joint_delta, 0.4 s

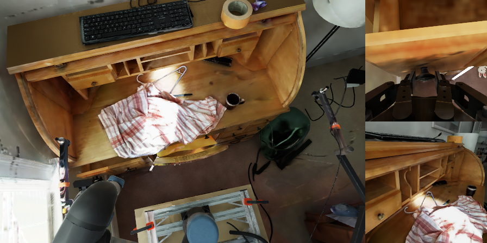R joints -127 -36 113 -184 -118 56, 346 485 64, 54 -7 -84, -14 -99 0, 31. Camera 153 36 1260, 32 -9 -94, -26 -96 0

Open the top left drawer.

R526485525509500531469
